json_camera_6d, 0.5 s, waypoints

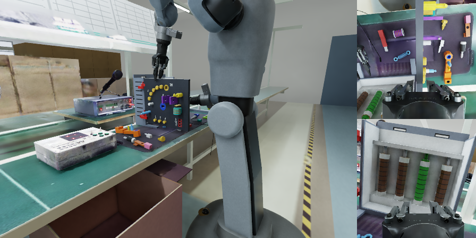R -26 -100 1206, -88 8 47, 41 -38 83, 40. L -108 -205 962, -20 90 39, -63 19 -76, 28. Camera 309, 0 -97 -24
{"right": {"position": [-0.026, -0.100, 1.206], "rotation": [-0.243, -0.923, -0.299, 0.409, -0.377, 0.831], "gripper": 0.040}, "left": {"position": [-0.108, -0.205, 0.962], "rotation": [0.754, 0.391, -0.528, -0.626, 0.187, -0.757], "gripper": 0.028}}

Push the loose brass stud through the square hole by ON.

{"right": {"position": [-0.012, -0.101, 1.208], "rotation": [-0.521, -0.758, -0.394, 0.190, -0.552, 0.812], "gripper": 0.047}, "left": {"position": [-0.108, -0.225, 0.907], "rotation": [0.900, 0.214, -0.380, -0.433, 0.334, -0.837], "gripper": 0.029}}
